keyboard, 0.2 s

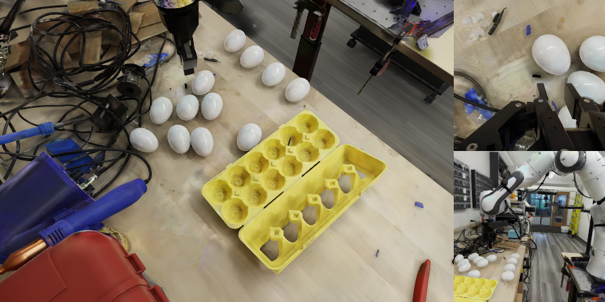R -85 516 471, 1 100 0, 30 0 -95, 26. Camera 603, 0 89 46, 100 0 0

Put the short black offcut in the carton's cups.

> a9 f12 w5 e4 x1
